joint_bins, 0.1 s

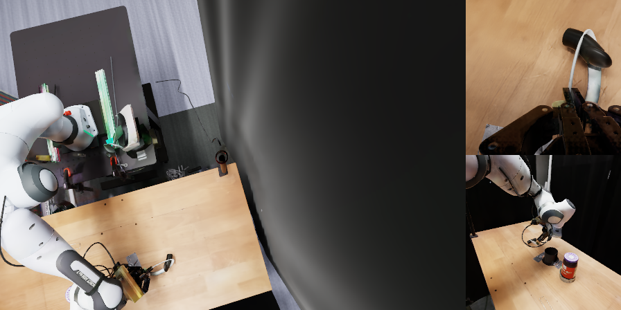R joints 10 50 2 -78 33 116 54, 651 246 56, -25 47 -85, 89 46 0, 6. Camera 452 654 1256, -18 4 -98, 21 98 0

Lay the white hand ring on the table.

128 128 128 128 128 128 128 1
